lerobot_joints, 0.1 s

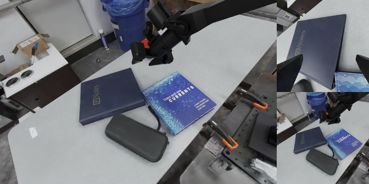R joints -5 112 80 -19 -17 35, 509 10 149, 63 25 -73, -35 -75 -56, 86. Camera 228 323 516, 45 -40 -80, -79 -60 -14
{"j1.pos": -4.8, "j2.pos": 111.8, "j3.pos": 80.3, "j4.pos": -18.7, "j5.pos": -17.4, "j6.pos": 34.9, "grip.pos": 100}

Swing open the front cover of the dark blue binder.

{"j1.pos": -4.7, "j2.pos": 112.7, "j3.pos": 80.8, "j4.pos": -18.1, "j5.pos": -17.5, "j6.pos": 36.3, "grip.pos": 100}
